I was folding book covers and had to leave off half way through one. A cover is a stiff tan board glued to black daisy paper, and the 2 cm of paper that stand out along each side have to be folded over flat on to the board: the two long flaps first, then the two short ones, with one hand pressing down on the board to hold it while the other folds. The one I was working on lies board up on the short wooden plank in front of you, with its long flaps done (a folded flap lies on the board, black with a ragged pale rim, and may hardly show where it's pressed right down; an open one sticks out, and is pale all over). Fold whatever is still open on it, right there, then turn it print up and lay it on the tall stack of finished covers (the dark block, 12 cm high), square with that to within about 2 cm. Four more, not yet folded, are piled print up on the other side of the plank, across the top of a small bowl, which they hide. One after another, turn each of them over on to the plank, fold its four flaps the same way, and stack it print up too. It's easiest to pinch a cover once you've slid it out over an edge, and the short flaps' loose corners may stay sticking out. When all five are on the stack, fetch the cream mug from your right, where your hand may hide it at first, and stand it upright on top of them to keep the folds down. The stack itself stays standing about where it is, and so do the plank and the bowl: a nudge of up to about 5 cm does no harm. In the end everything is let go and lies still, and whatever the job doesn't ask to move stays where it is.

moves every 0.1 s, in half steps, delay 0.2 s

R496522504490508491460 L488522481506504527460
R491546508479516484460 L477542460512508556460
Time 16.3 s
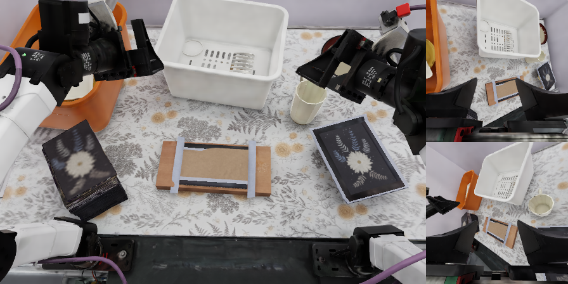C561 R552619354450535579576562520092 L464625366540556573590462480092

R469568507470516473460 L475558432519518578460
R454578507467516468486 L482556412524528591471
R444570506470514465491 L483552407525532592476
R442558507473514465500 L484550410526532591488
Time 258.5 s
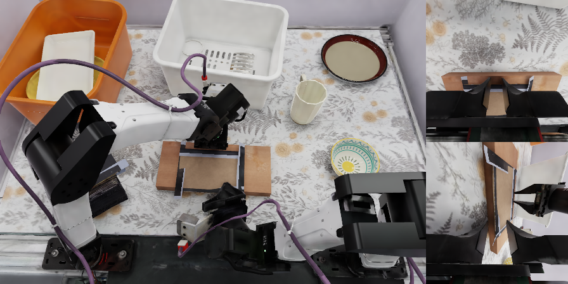C561 R507682315455544578505414552040 L500681349503586550600500495026

L501498463
L497500455496504502500
L494500449492504503500
L492500452490506505500
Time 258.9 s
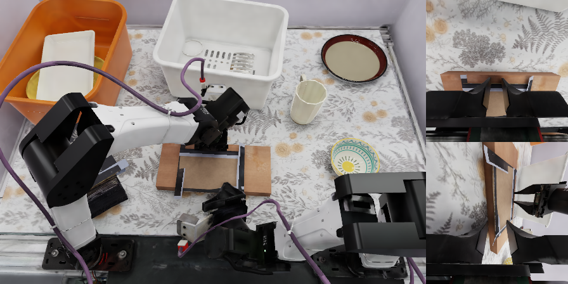C561 R507682315455544578505414552040 L500681348502585553600499497026

L488498457489506506500
L487478467488506508500
L487460478488508508500
L490434481488512508500
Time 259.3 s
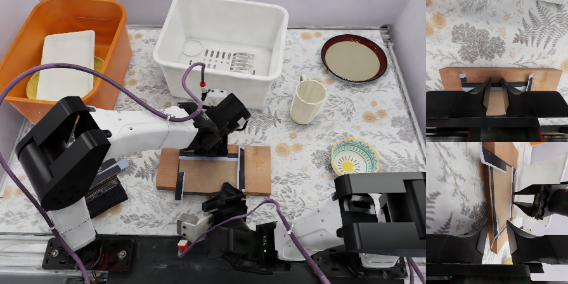C561 R507682315455544578505414552040 L499681345502585553600500497026

L499410486490518505500
L513394453495552503500
L519390418496584504500
L519386386500612506500
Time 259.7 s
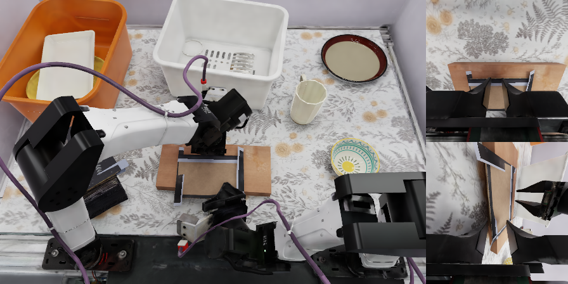C561 R507682315455544578505414552040 L498674343500587549600505492026

L521390363505628507500
L512400358507634507500
L508404359510634507500
L511396362516634501500
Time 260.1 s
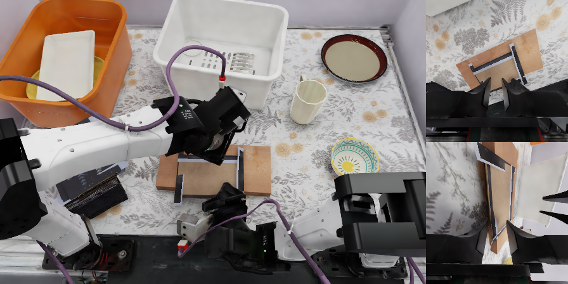C561 R507682315455544578505414552040 L502657328526585546583506444026

L516388362520634496500
L515386360524636492500
L515384360525636487500
L513380359527636481500
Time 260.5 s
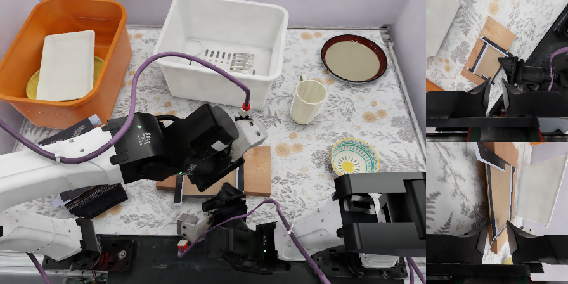C561 R507682315455544578505414552040 L503642309550581531537513408026

L509380358528636477500
L505380354530636473500
L500380353529634470500
L502386354529632467500
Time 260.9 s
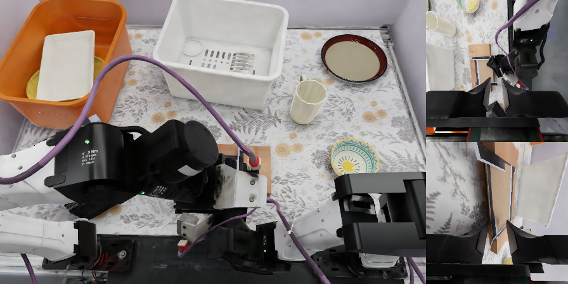C561 R507682315455544578505414552040 L505627290568573505480525405026

L503394355529628467500
L501404367526616467500
L500412377524604468500
L500424401514580472500
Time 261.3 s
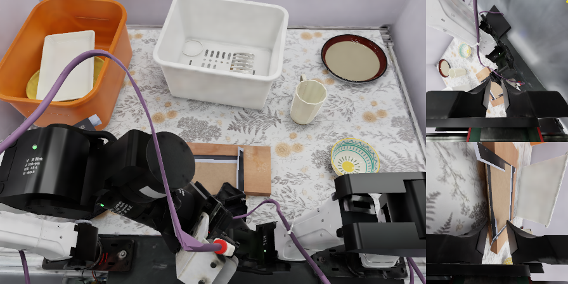C561 R507682315455544578505414552040 L506612272571566475437543435026

L498430418509562475500
L495446442502542483500
L492460458498530487500
L490470469497522492500
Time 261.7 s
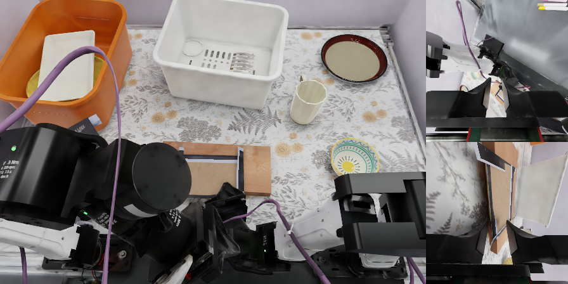C561 R507682315455544578505414552040 L508605262568562460427554459026

L491474474495518493500
L491474474495516493500
L493472475495514493500
L493474478495512493500
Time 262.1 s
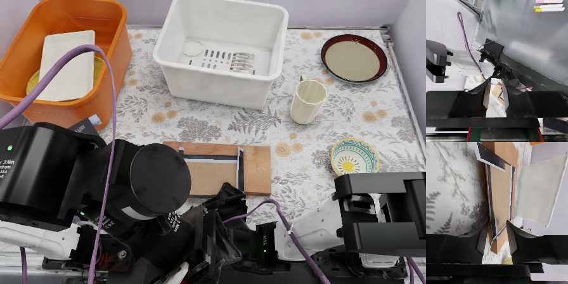C561 R507682315455544578505414552040 L508604261567562458425554462026

L495484482496510496500
L495496490499506499500
L498502496
L499502499
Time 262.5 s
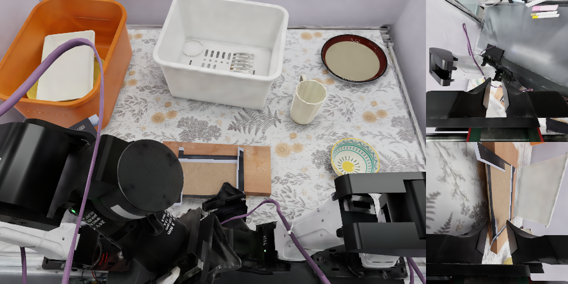C561 R507682315455544578505414552040 L507601258566559453425556465026

hold
hold
L500502503
L502502504
